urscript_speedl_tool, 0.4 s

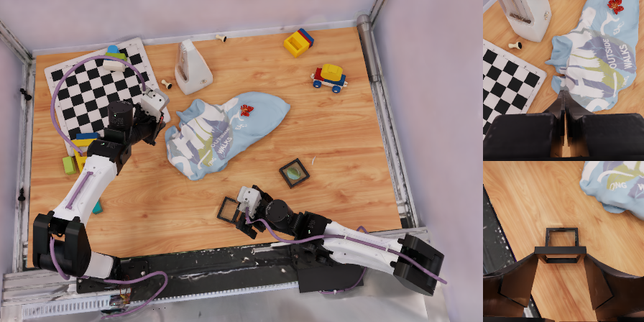R 2 1198 236, -81 48 34, 38 -1 92, 68. L -221 1115 470, 50 58 65, 79 0 -61, 0. Camera 1274, 0 95 31, 100 0 0

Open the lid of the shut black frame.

speedl(in_tool([0.020, -0.002, -0.009, 0.03, -0.11, 0.00]), a=5) # right
rq_move(0) # right
speedl(in_tool([0.000, 0.000, 0.000, 0.00, 0.00, 0.00]), a=5) # left
rq_move(255) # left
